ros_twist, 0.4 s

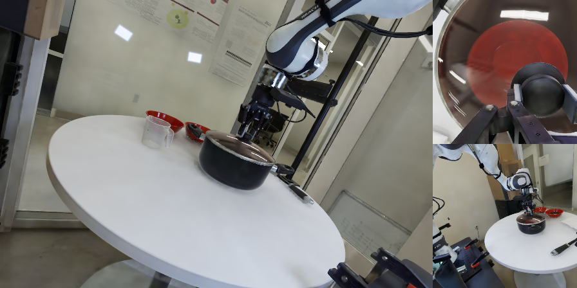R 656 -88 153, 1 1 -100, 1 100 1, 45. Camera 136 474 275, 73 -64 -24, -54 -75 38

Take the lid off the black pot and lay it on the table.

twist: {linear: {x: -0.011, y: 0.002, z: 0.077}, angular: {x: 0.00, y: 0.00, z: 0.00}}
gripper: {position: 0.005}
